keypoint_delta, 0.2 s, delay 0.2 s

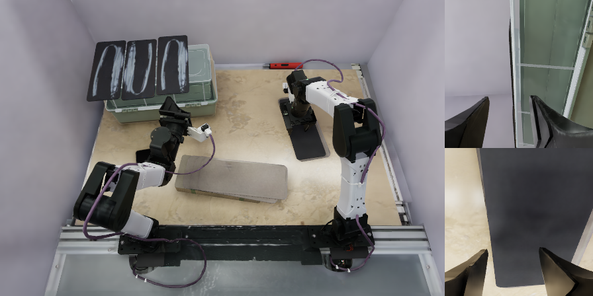R 260 932 584, 3 99 16, 98 -6 18, 59. L -189 753 572, 18 1 98, -1 100 -1, 47. Camera 966, -2 88 48, 100 3 0

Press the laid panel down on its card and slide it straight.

R501515499494501497503501499 L500500500500504500500495500
